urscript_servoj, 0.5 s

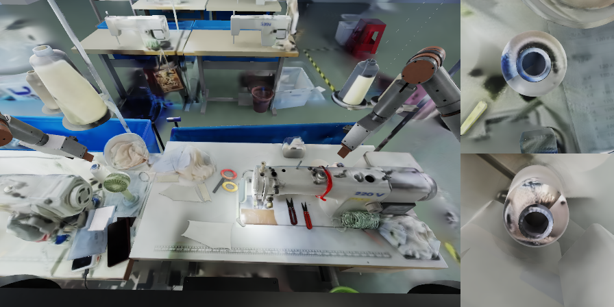R joints -39 39 61 -102 71 117 9, 582 -408 227, 5 3 -100, 59 -81 0, 72. L joints 39 14 -30 -110 -69 69 -38, 581 572 167, 31 -6 -95, -16 -99 1, 69. Torso joints 547. Base. Head 0 50. Camera 156 4 716, 63 1 -78, 1 -100 0
servoj([-0.6762, 0.6765, 1.0698, -1.7725, 1.2353, 2.0398, 0.1488]) # right
rq_move(1) # right
servoj([0.6886, 0.2413, -0.5289, -1.9283, -1.2119, 1.2101, -0.6610]) # left
rq_move(12) # left
set_torso([0.547])
set_base([0.000, 0.000, 0.0000])
set_head([-0.0004, 0.8733])

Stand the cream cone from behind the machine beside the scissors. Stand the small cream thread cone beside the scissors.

servoj([-0.6851, 0.6959, 1.0514, -1.7499, 1.2110, 2.0398, 0.1594]) # right
rq_move(2) # right
servoj([0.6956, 0.2603, -0.5156, -1.8943, -1.2060, 1.1951, -0.6465]) # left
set_base([0.000, 0.000, 0.0001])
set_head([0.0000, 0.8717])
